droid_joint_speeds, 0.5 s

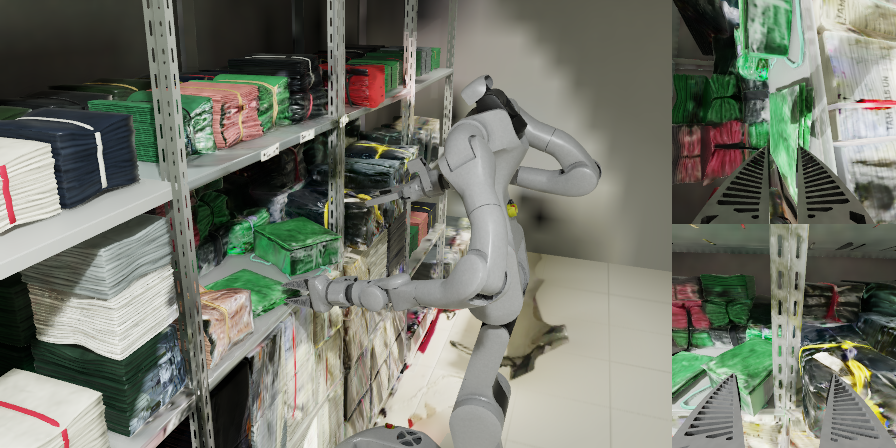R joints -142 5 8 -167 4 -24 6, 361 -264 227, 94 -2 -35, -2 -100 0, 119. L joints 107 44 15 -120 60 16 6, 477 190 58, 93 -26 -27, -26 7 -96, 35. Camera -263 1664 870, 35 -87 -34, -93 -37 0

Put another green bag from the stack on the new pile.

[0.00, 0.00, 0.00, 0.00, 0.00, 0.00, 0.00, 0.01, -0.44, -0.06, 0.41, -0.62, 0.37, 0.21, -1.36, 0.40]
